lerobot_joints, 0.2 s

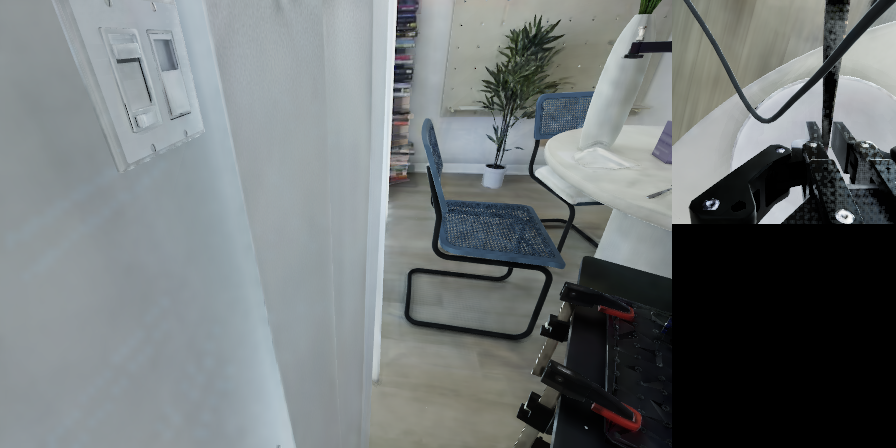R joints -94 33 -1 -103 7 131 35, 631 -52 90, -8 7 -99, 73 69 -1, 12. Camera -488 285 433, 69 51 -52, 58 -81 -2
{"j1.pos": -94.3, "j2.pos": 33.5, "j3.pos": -1.5, "j4.pos": -102.6, "j5.pos": 6.8, "j6.pos": 130.7, "j7.pos": 34.8, "grip.pos": 14}

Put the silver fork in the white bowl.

{"j1.pos": -95.6, "j2.pos": 34.3, "j3.pos": -1.4, "j4.pos": -102.7, "j5.pos": 8.2, "j6.pos": 131.3, "j7.pos": 33.0, "grip.pos": 0}
